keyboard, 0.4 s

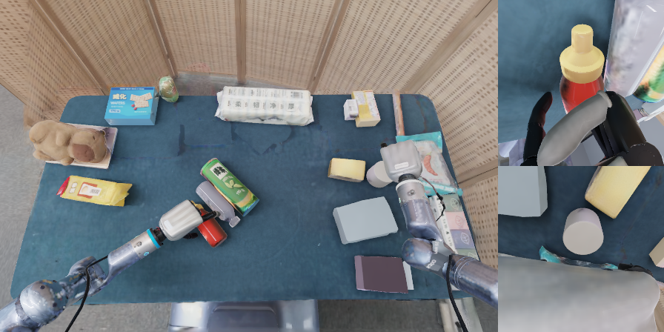R 423 719 283, 24 97 8, -33 0 95, 87, tips -33 82 128, -50 156 132, -43 84 83, -61 79 76, -73 80 61. L -129 822 128, 57 80 -17, 72 -39 58, 85, tips 20 81 133, 31 154 141, 29 76 82, 46 81 73, 59 83 56. Camera 858, 0 93 36, 100 0 0

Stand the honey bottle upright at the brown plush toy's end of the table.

R> z8 L> f1 s1 l1 x39 thumb -1 6 -5 index 1 -8 1
